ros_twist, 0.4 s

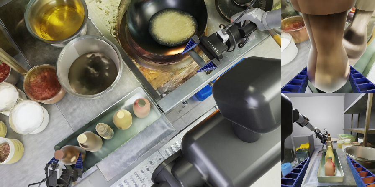R 291 -112 281, -1 98 18, 100 1 0, 90. L 301 475 139, 64 -64 -42, -70 -71 0, 77. Camera 109 263 1165, 21 -16 -97, -59 -81 0

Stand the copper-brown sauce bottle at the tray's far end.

right_twist: {linear: {x: 0.000, y: 0.000, z: 0.000}, angular: {x: 0.00, y: 0.00, z: 0.00}}
right_gripper: {position: 0.091}
left_twist: {linear: {x: 0.000, y: 0.000, z: -0.004}, angular: {x: 0.00, y: 0.00, z: 0.00}}
left_gripper: {position: 0.056}
